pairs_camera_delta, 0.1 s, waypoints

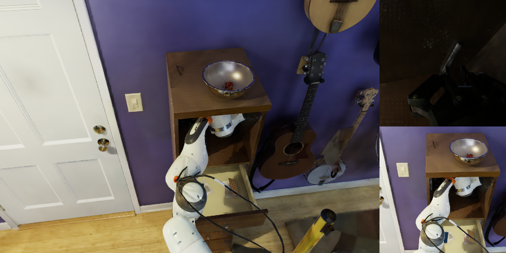R -36 -43 1422, -80 7 60, 25 -87 43, 30. Camera 1278, 0 -70 -71

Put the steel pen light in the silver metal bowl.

position x=+0 y=+0 z=-2 rotation rx=-0.2 ry=+0.7 rz=+0.7 grip=-1
